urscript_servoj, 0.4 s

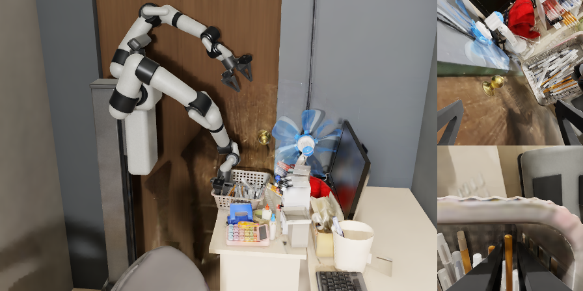R joints -63 -10 -118 -57 -113 -52 15, 318 -24 24, -10 -22 -97, -99 15 7, 14. L joints -151 34 -126 -100 120 37 -6, 399 144 492, 56 -1 -83, -52 -78 -34, 89. Camera 497 -1751 909, -10 93 -34, 99 11 0
servoj([-1.0910, -0.1821, -2.0570, -0.9968, -1.9778, -0.9035, 0.2691]) # right
rq_move(217) # right
servoj([-2.6383, 0.5994, -2.2021, -1.7380, 2.1007, 0.6400, -0.1099]) # left
rq_move(2) # left

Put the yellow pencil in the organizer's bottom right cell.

servoj([-1.0898, -0.1830, -2.0574, -0.9939, -1.9795, -0.9023, 0.2691]) # right
rq_move(255) # right
